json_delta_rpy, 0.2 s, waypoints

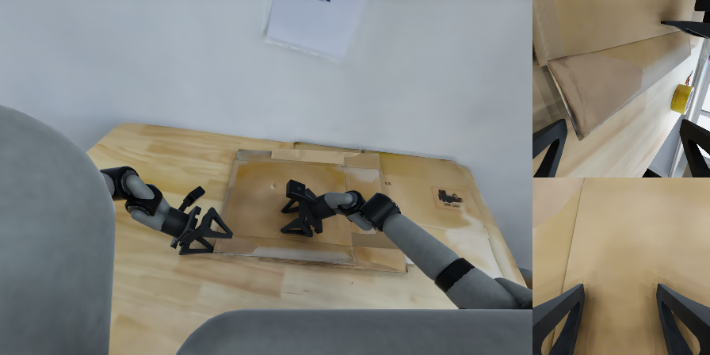R 467 2 25, 7 78 -62, 100 -7 1, 60. L 384 168 56, -9 -81 -58, -5 -58 81, 90. Base. Camera 66 62 611, 69 -1 -72, 0 -100 1

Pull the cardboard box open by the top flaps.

{"right": {"position": {"x": -5.1, "y": -2.6, "z": -9.1}, "rotation": {"roll": -1.0, "pitch": 1.1, "yaw": -0.5}, "grip": 0.67}, "left": {"position": {"x": 4.0, "y": -2.3, "z": 9.9}, "rotation": {"roll": -0.8, "pitch": -0.2, "yaw": -0.2}}, "base": {"forward": 0.1, "left": 0.2, "turn_left": 0.0}}
